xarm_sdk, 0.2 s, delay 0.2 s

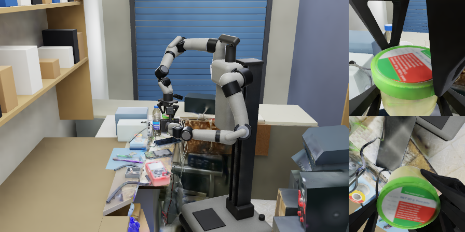R 320 -98 204, 0 -1 -100, -46 89 -1, 70. L 322 -91 165, -21 -98 -6, -98 21 0, 63. Camera 920 1636 866, -33 -88 -34, -94 35 0
right.set_servo_cartesian([320.0, -97.7, 203.7, -179.6, 0.1, -152.6])
right.set_gripper_position(663)
left.set_servo_cartesian([321.7, -91.4, 165.4, 178.5, -86.6, -100.8])
left.set_gripper_position(597)

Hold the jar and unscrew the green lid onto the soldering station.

right.set_servo_cartesian([319.8, -96.7, 203.8, -180.2, -0.1, -116.4])
right.set_gripper_position(522)
left.set_servo_cartesian([322.8, -90.3, 165.7, 179.2, -86.8, -101.4])
left.set_gripper_position(468)
